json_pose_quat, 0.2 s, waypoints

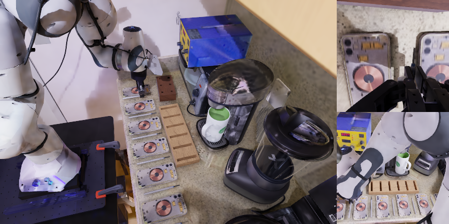R 366 308 38, 1 0 -100, -1 -100 0, 8. Camera 324 -455 749, 15 65 -75, 97 -23 0
{"arm": {"position": [0.366, 0.308, 0.038], "rotation": [0.001, -1.000, 0.008, -0.007], "gripper": 0.008}}

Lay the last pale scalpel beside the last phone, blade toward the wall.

{"arm": {"position": [0.376, 0.318, 0.016], "rotation": [0.001, -1.000, -0.011, 0.000], "gripper": 0.000}}
